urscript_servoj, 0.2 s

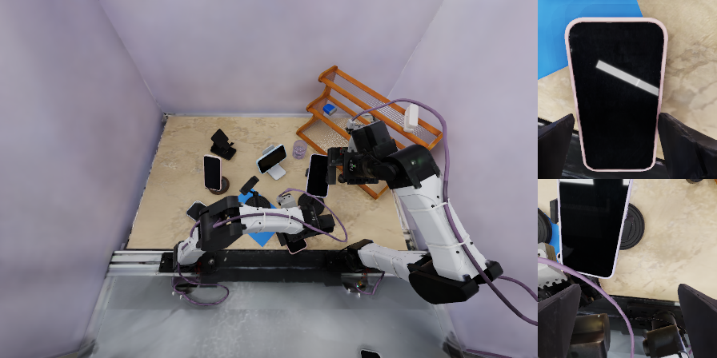R joints 26 66 87 -78 9 21, 210 -215 290, 54 9 -84, 6 -100 -7, 89. L joints -79 123 94 -66 -22 -105, 104 -79 36, 34 15 -93, 41 -91 0, 75. Camera -108 12 855, 48 0 -88, 0 -100 1
servoj([0.4605, 1.1603, 1.5254, -1.3667, 0.1647, 0.3682]) # right
rq_move(2) # right
servoj([-1.3875, 2.1545, 1.6412, -1.1449, -0.3824, -1.8339]) # left
rq_move(40) # left

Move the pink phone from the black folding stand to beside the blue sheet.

rq_move(1) # right
servoj([-1.3712, 2.1500, 1.6456, -1.1746, -0.4019, -1.8059]) # left
rq_move(156) # left
